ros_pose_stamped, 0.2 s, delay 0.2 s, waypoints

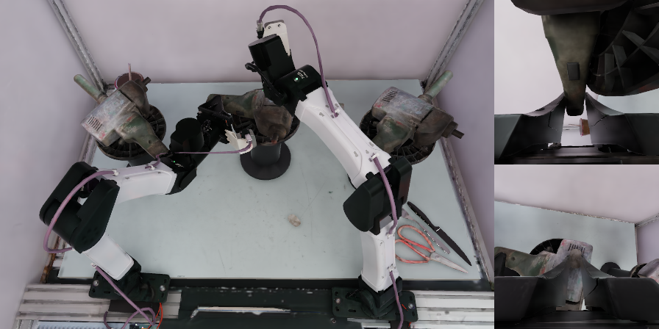R 454 -53 309, 85 1 -52, 12 -98 18, 24. L 431 99 238, 88 -46 -6, -13 -12 -98, 39. Camera -192 -49 967, 52 8 -85, 8 -100 -4
right_pose: {position: {x: 0.4537, y: -0.0527, z: 0.3093}, orientation: {x: 0.868, y: 0.096, z: 0.485, w: 0.048}}
right_gripper: {position: 0.0242}
left_pose: {position: {x: 0.4310, y: 0.0987, z: 0.2380}, orientation: {x: -0.428, y: 0.589, z: -0.614, w: 0.305}}
left_gripper: {position: 0.0392}

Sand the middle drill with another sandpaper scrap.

right_pose: {position: {x: 0.4505, y: -0.0515, z: 0.2935}, orientation: {x: 0.874, y: 0.100, z: 0.472, w: 0.053}}
right_gripper: {position: 0.0000}
left_pose: {position: {x: 0.4306, y: 0.0987, z: 0.2380}, orientation: {x: -0.428, y: 0.587, z: -0.615, w: 0.307}}
left_gripper: {position: 0.0000}
